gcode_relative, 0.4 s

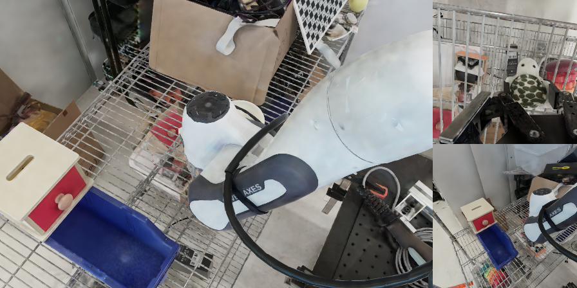R 604 101 34, 0 1 -100, -21 98 1, 51. Camera 393 402 847, 29 -45 -84, -84 -54 0

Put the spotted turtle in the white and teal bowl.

G91 G1 X10.4 Y-37.5 Z51.9 A0.4 B1.0 C-9.0 S11.4
